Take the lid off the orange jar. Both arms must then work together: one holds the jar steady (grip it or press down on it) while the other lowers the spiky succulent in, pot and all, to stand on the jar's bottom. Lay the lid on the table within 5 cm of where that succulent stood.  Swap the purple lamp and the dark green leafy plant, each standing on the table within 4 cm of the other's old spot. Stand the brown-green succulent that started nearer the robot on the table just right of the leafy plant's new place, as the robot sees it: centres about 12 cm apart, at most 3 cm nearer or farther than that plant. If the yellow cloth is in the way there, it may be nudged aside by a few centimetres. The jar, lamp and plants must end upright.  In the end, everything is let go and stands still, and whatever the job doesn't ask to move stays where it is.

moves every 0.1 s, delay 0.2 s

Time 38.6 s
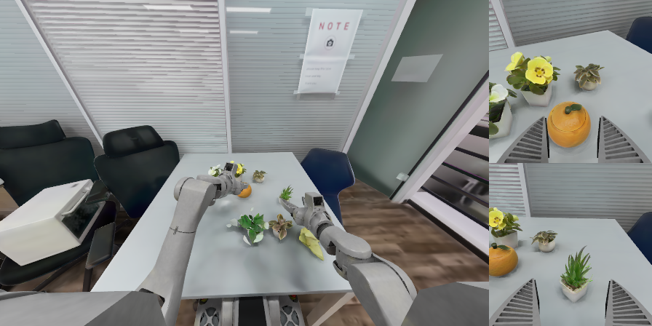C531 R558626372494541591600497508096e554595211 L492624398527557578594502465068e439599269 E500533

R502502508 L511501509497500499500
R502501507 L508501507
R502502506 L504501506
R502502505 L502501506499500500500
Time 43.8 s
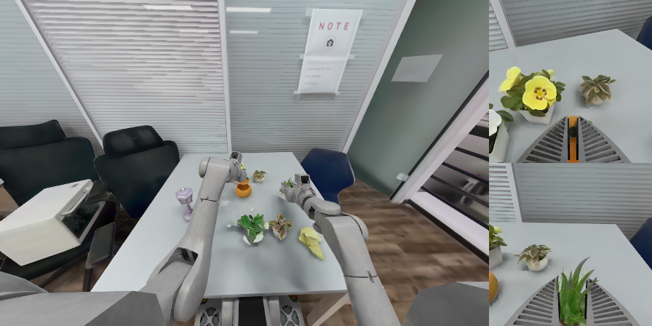C531 R557624397496541591600496506036e552602239 L495623413524561575595502468010e452593284 E500533

R499498522500491500490 L527507491500507500490
R500497522500492500490 L533510489500509500490
R500497521500492500490 L534512487500510500491
R500498520500492500490 L533512488500510500490
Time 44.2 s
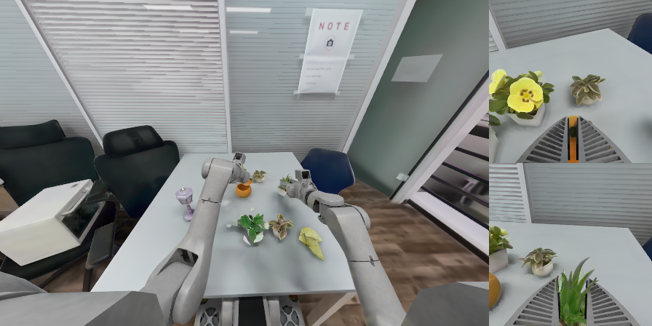C531 R556624404487541590599497516036e558603247 L502624411529561574592502462010e452593284 E500533

R501497513500496499490 L521509492499506499490
R500497513501496499490 L521509492499506499490
R498499516500494500490 L530509489500508500490
R499498519500493500490 L535510488500510500490
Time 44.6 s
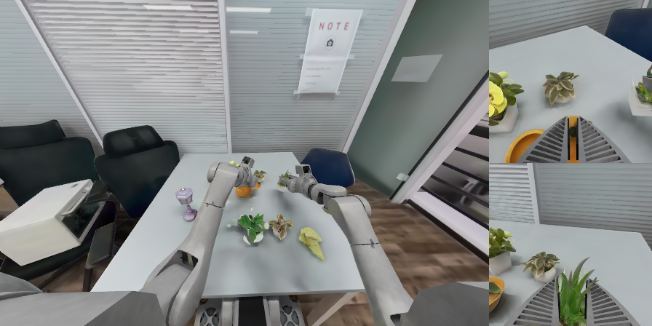C531 R556623411479542589597496524036e564603255 L514628408537561570587502452010e451594284 E500533

R501496514501495500490 L521507492500506499490
R502496512501496500490 L520506493500506500491
R500498512500496500490 L530509489500509500491
R501497514500495500490 L535510489500510499491
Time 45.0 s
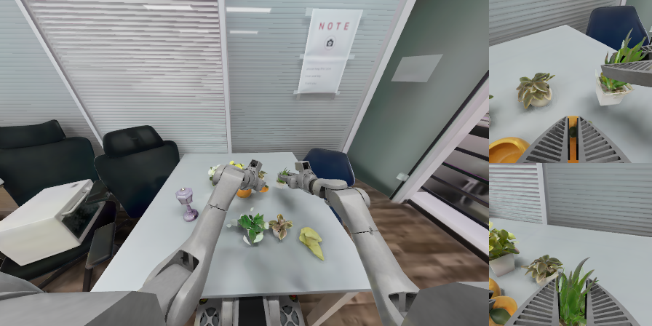C531 R555623417472542586595497532036e569601262 L524631404544561566582502443010e451593284 E500533

R499498510501496500490 L521506494500506500491
R500499504 L521505493500506500491
R497500500 L529507490500508499491
R497501499 L535509488499510499491
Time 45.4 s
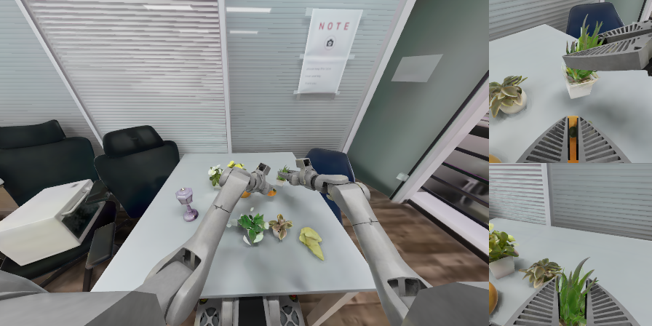C531 R556622421468541585593496537036e572600267 L535634401551561561575503434010e451592286 E500533

R497501499 L522506493500506500491
R497501499 L520507495500505500491
R497501499 L524511493500507500491
R498501500 L524510492500507499491
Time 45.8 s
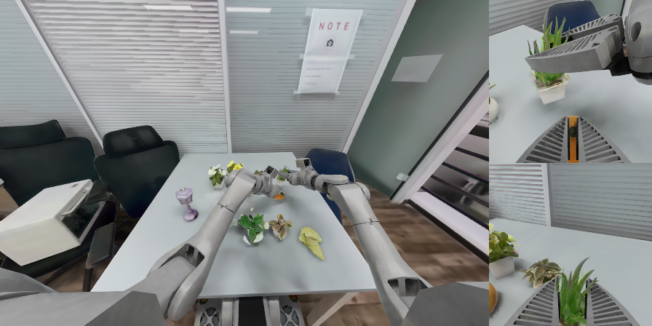C531 R556622421468541585593496537036e572600267 L546637397557561555568502426010e452591288 E500533

L517507495500505499491
L509510497
L504511498
L502511498
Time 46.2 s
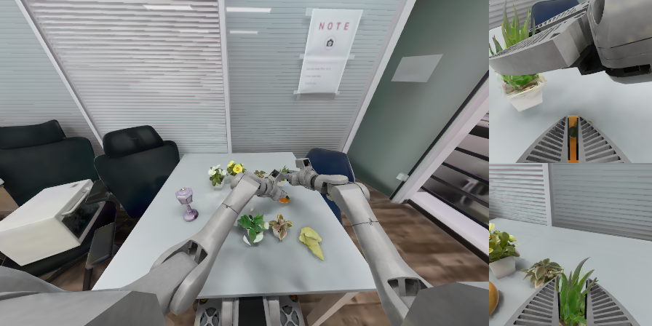C531 R555622421467541585593496537036e572600267 L553642395561561550562503421010e453590290 E500533

L502511498
L502509499
L501508499
L501507499
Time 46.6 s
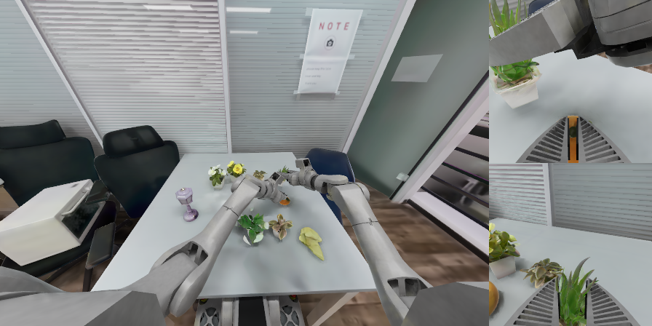C531 R555622421467541585593496537036e572600267 L554645395562561550561503421010e453590290 E500533

L501507498e495499502
L501506498e495499502
L498505502
L500502501
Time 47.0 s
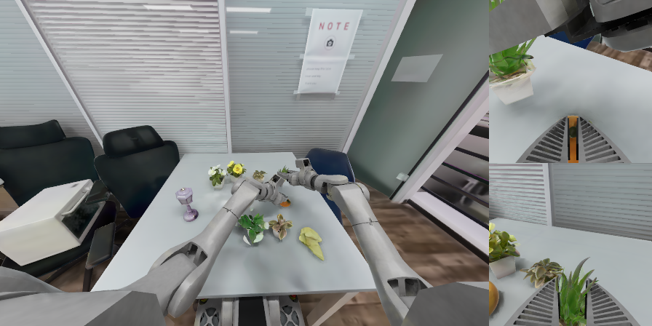C531 R555622421467541585593496537036e572600267 L555648394562561549561502421010e452590290 E500533

hold
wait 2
L500501500500500500523
L500501500500500500523
L500501500500500500517
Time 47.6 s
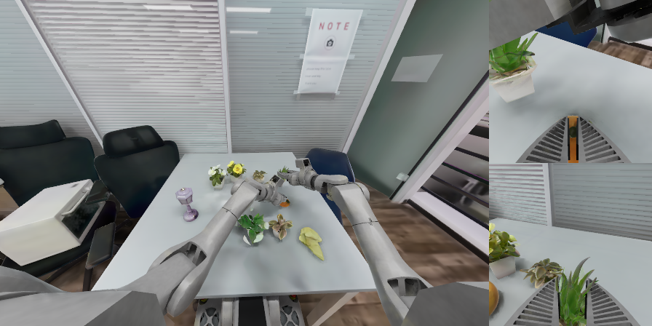C531 R555622421467541585593496537036e572600267 L554649395562561550561502421012e452590290 E500533

hold
hold
hold
hold
